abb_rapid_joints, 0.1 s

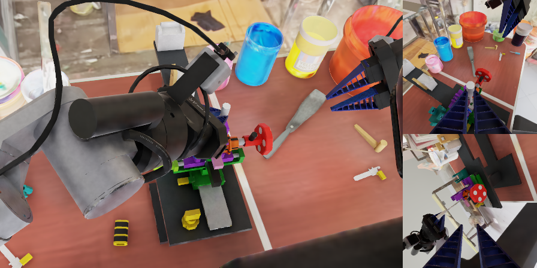R joints -41 -85 38 -90 -146 70 -62, 357 -207 343, 9 82 -57, -48 -46 -74, 25. L joints -37 62 -29 -137 63 49 80, 357 2 355, 40 -77 -50, -89 -46 0, 11. Camera 38 198 856, 49 -26 -83, -28 -95 14
T_ROB_R: MoveAbsJ [-41.1,-85.2,38.4,-90.0,-146.2,69.5,-61.5], vmax, fine, tool0;
T_ROB_R: g_MoveTo 24.6;
T_ROB_L: MoveAbsJ [-37.4,62.1,-29.5,-136.8,62.7,48.5,79.6], vmax, fine, tool0;
T_ROB_L: g_MoveTo 11.0;

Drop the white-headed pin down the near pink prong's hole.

T_ROB_R: g_MoveTo 24.8;
T_ROB_L: MoveAbsJ [-37.1,61.8,-30.0,-136.9,61.5,49.1,78.8], vmax, fine, tool0;
T_ROB_L: g_MoveTo 0.0;
